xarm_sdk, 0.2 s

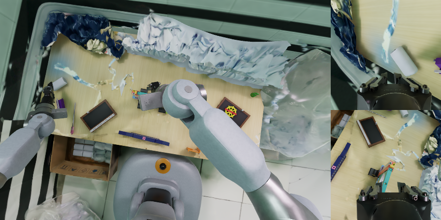R 569 105 305, 12 39 -91, 92 30 25, 36. L 573 666 91, 69 42 -60, -70 16 -70, 17. Camera 473 15 987, 6 2 -100, 15 -99 -1
right.set_servo_cartesian([569.0, 104.6, 305.4, 164.4, -19.0, 113.2])
right.set_gripper_position(299)
left.set_servo_cartesian([573.0, 666.2, 91.1, -130.6, 23.6, -77.8])
left.set_gripper_position(142)

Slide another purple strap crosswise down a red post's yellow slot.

right.set_servo_cartesian([569.0, 104.6, 305.5, 164.4, -19.0, 113.2])
right.set_gripper_position(296)
left.set_servo_cartesian([535.7, 703.4, 78.1, -126.4, 33.2, -83.3])
left.set_gripper_position(137)
